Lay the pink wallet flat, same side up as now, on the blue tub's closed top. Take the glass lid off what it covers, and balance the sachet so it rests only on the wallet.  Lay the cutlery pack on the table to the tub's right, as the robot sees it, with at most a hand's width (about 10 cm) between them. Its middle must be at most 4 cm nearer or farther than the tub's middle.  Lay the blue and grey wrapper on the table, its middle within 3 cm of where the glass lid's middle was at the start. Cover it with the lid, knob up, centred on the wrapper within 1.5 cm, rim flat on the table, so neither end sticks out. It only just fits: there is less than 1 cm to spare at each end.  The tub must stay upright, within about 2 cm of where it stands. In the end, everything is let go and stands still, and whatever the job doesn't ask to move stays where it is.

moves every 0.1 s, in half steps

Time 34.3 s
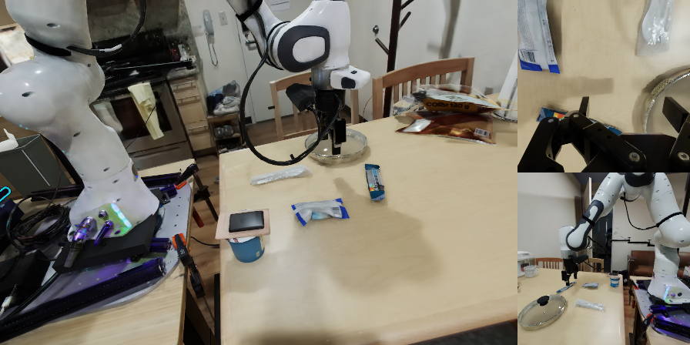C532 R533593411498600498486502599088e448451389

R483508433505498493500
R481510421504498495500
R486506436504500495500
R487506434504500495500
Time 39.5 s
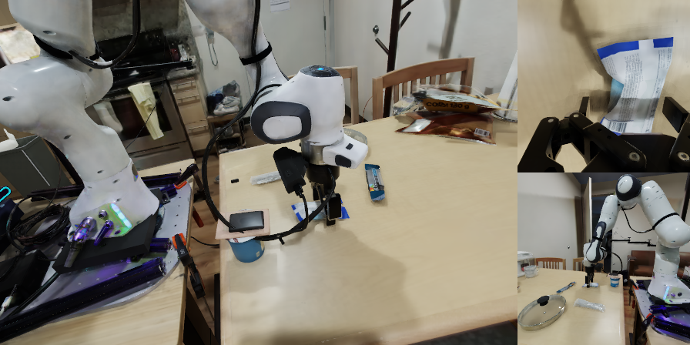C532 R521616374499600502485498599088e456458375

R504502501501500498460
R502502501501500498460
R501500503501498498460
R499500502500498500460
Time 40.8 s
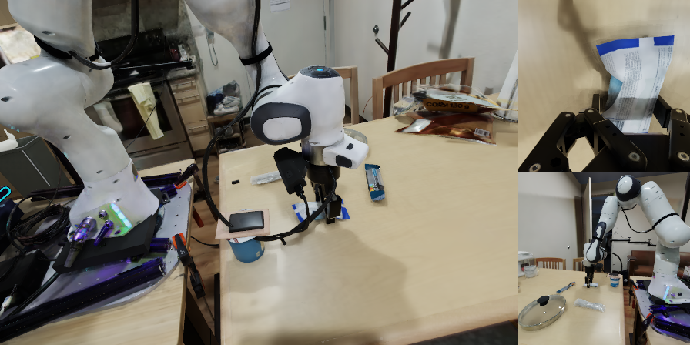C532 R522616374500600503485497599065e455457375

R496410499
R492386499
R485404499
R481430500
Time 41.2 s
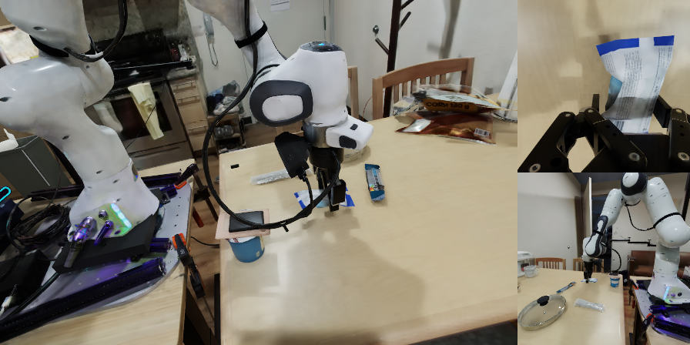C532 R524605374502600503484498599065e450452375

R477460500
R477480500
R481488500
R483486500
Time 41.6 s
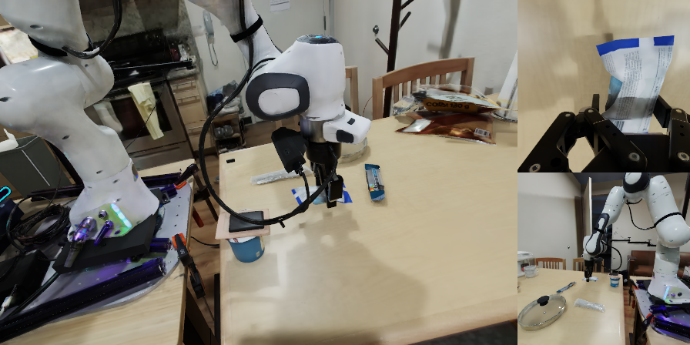C532 R522603374501600503484498599065e447450375

R489484500
R494484500
R496488501
R497494501
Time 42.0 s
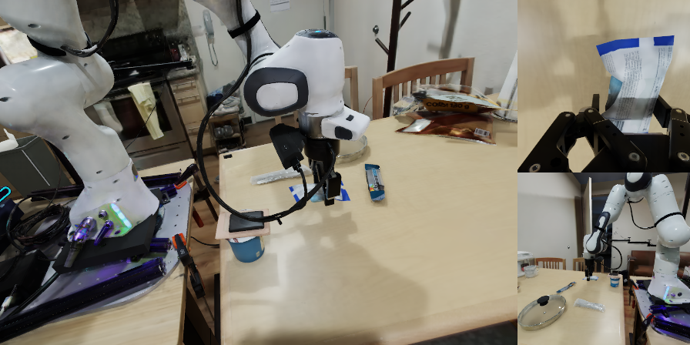C532 R521601374500600503484497599065e445449375

hold
R499504502
R502506501
R504504501
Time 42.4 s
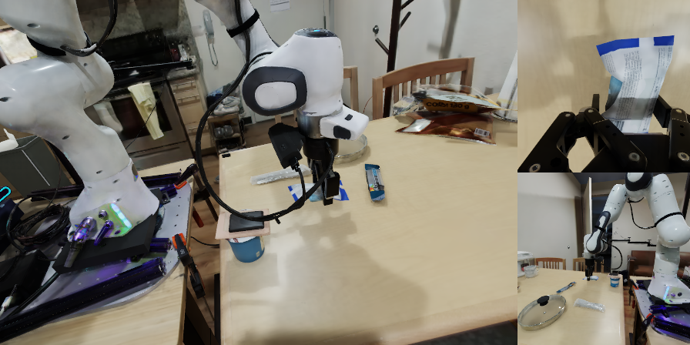C532 R521601374500600503485497599065e445449376

R504504501
R504504501
R504504499
R504504499
R504504499
R504504499
R504504499
R504504499
R504504499
R504502499
R506502500
R506500500
R504500499
hold
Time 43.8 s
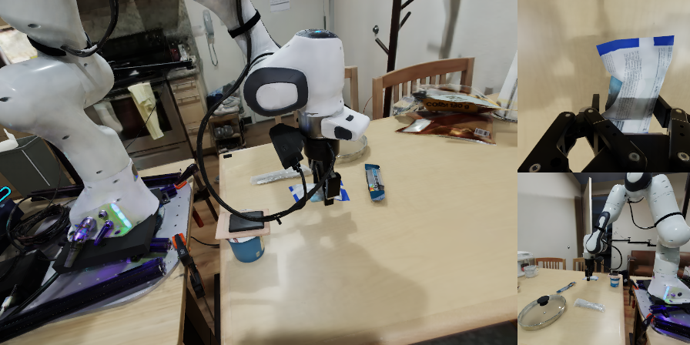C532 R521601374500600503485497599065e445449375

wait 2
R496476499
R494450498
R472414488498502499490
R447384477
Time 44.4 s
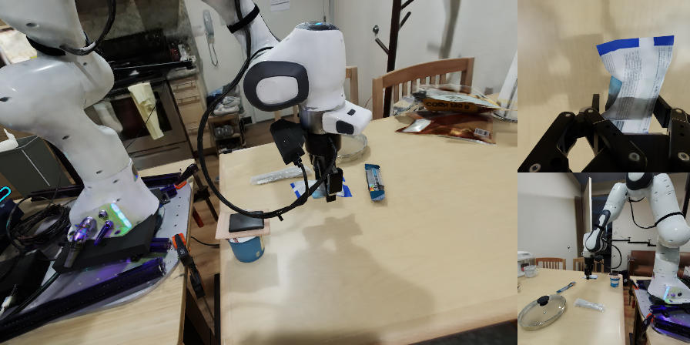C532 R522597374501600503485497599065e442447376

R416390466
R394406459497502503490
R382428456
R377454457497504503490
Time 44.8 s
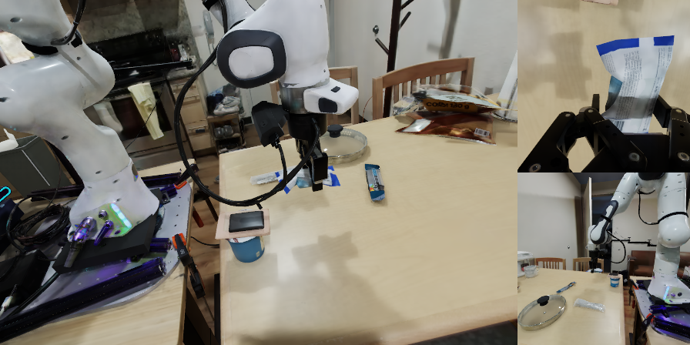C532 R513585368501600502486498599065e429439377

R377468459
R379478460
R381484458
R383488459
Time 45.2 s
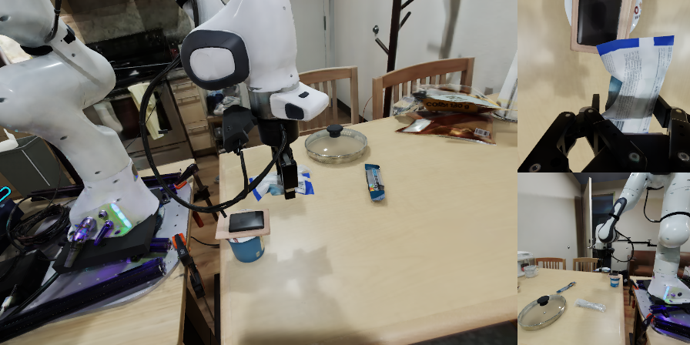C532 R498583362499600501487498599065e418436377

R387492458
R395500461497502497490
R404504466
R417506471
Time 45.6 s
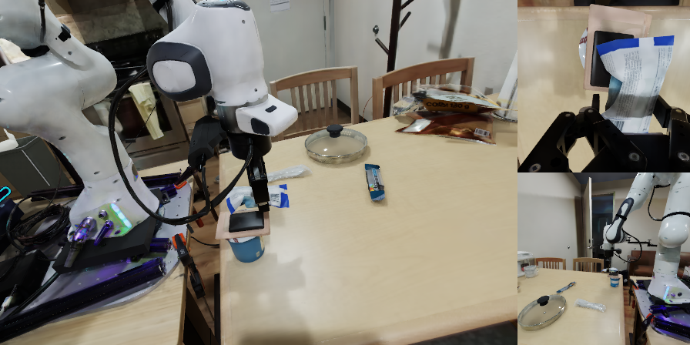C532 R485585356499600502488498599065e411434377

R428506475
R447502481
R460508486
R470512489
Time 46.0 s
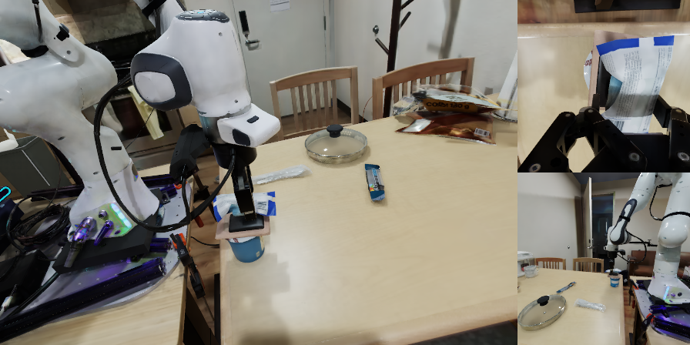C532 R479587354499600502489498599065e408434377

R474516491
R474518489
R478516490
R482518492
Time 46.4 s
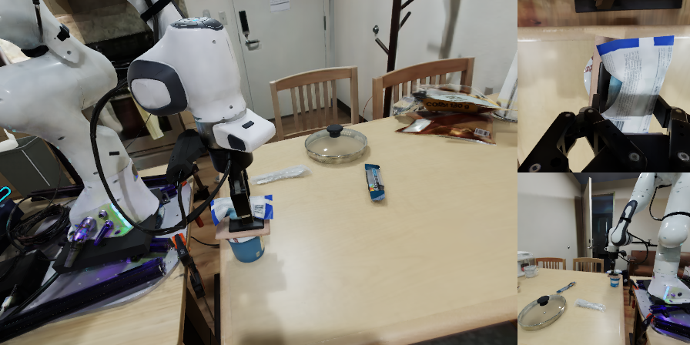C532 R478589354500600501489499599065e409434376

R484518492
R486522493
R486520493
R486514493
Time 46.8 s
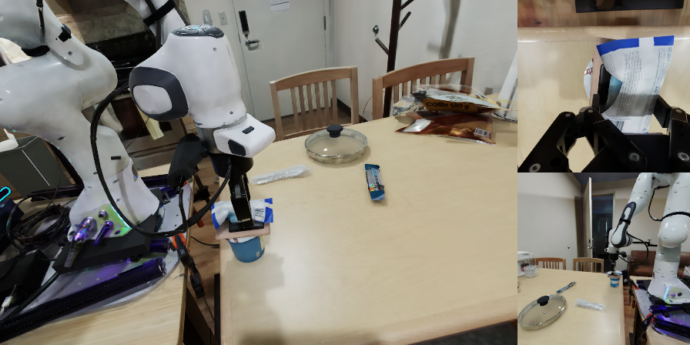C532 R478591354500600501488499599065e412434376

R487508493
R489504494
R489502494
R489502494498500499523
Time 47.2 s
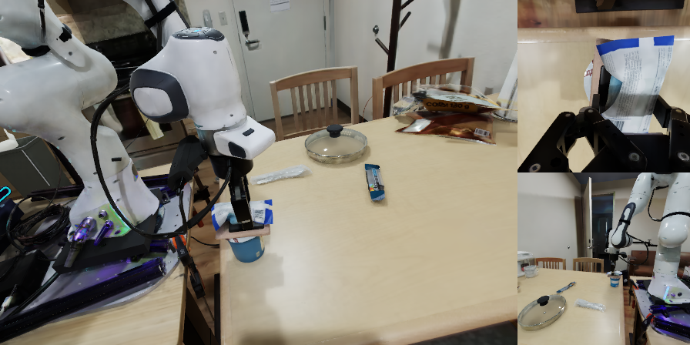C532 R477591354500600501488499599065e413435375

R489502494498500499523
R491502495498500499523
R492500497498500499516
R496498499498500499508
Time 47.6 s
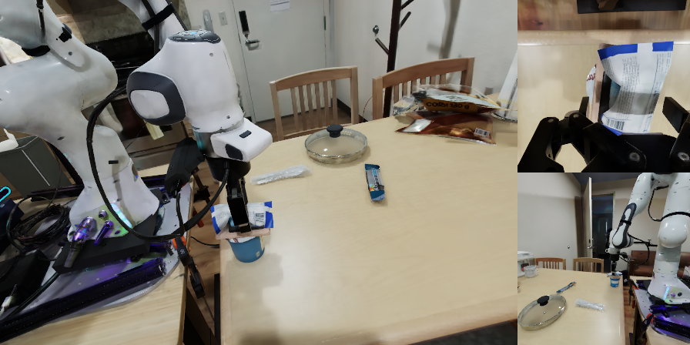C532 R476592353500600500488500599088e413435375

hold
hold
R501496503
R501496503
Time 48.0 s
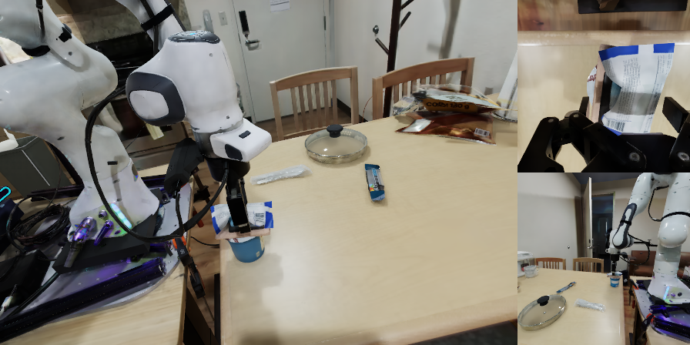C532 R476592353500600500488500599088e412435375

R501496503
R501496503
hold
hold
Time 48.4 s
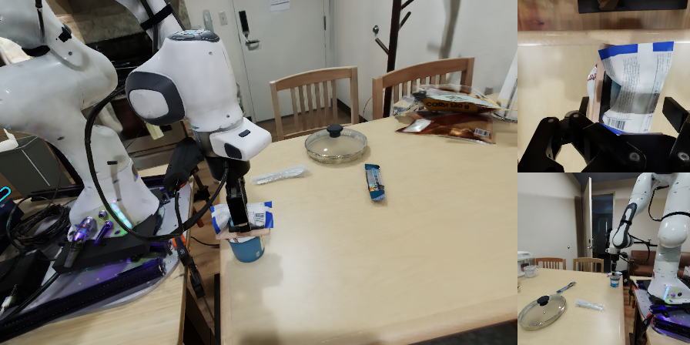C532 R476592353500600500488501599088e412435375

hold
hold
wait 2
R501476509
R503452516
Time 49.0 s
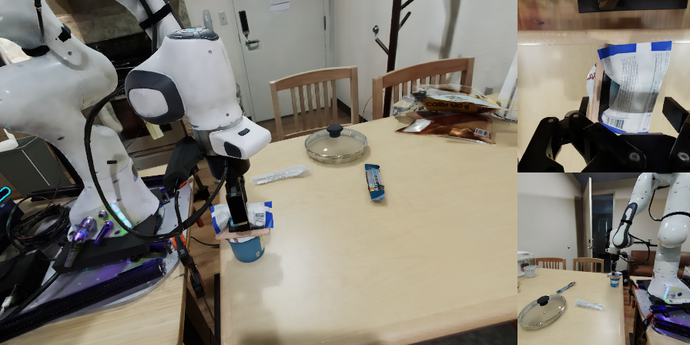C532 R476591353501600499488501599088e410434376

R510440539
R517436561
R520440577
R521460590
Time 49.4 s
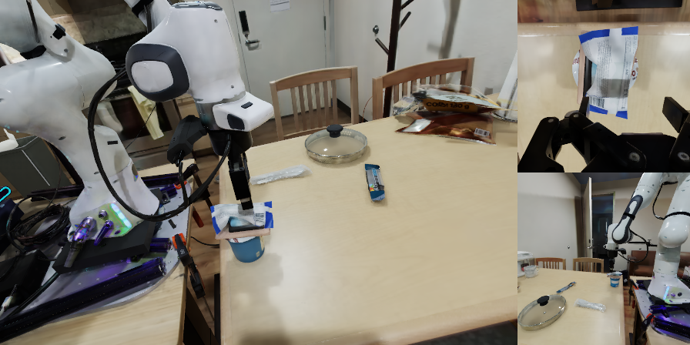C532 R479582361501600499488502599088e402433380

R522478595
R523494599
R522506601505502504500
R526514600507502505500
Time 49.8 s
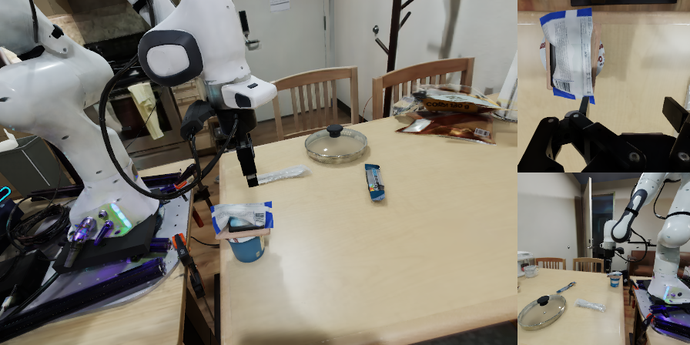C532 R482580374502600497487503599088e399433382

R531518600507504505500
R529518574507504505500
R533522575505504504500
R535524580505504504500
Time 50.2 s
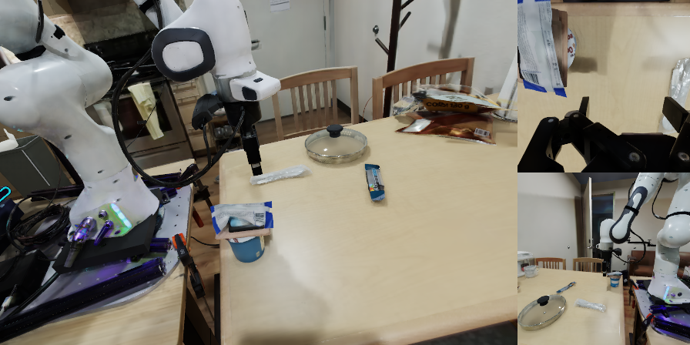C532 R484581385502600497487503599088e402433384

R541528595505502504500
R534526578506502502500
R535528580506502502500
R537530583505502504500
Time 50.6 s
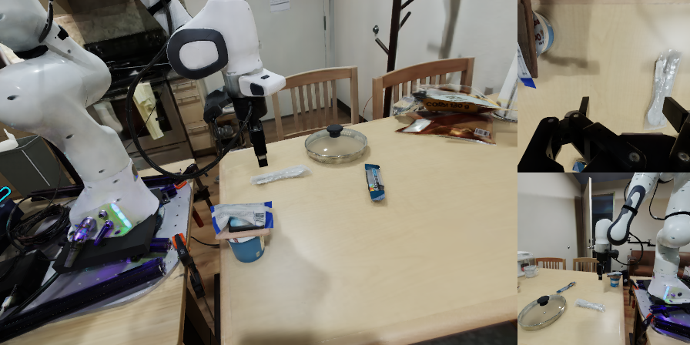C532 R487583396502600498488502599088e408434385

R542532593505502504500
R536530574
R535538576
R536546578
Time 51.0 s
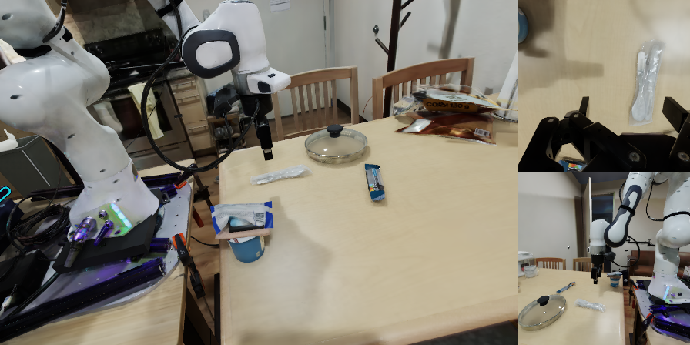C532 R491586406501600499488502599088e414435387

R539552588
R532546571
R530558566
R528564559
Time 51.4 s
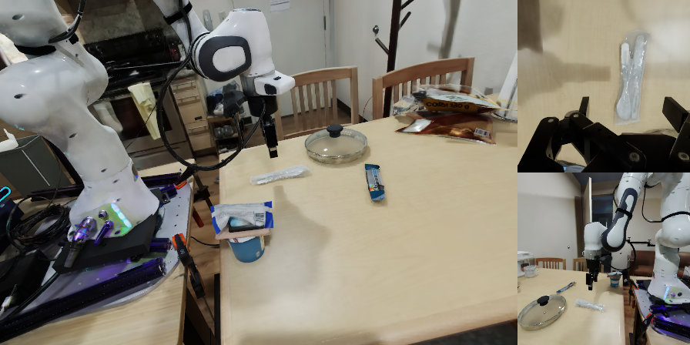C532 R493590416501600499488501599088e423438388

R527568556
R526568552
R525556538
R522552527
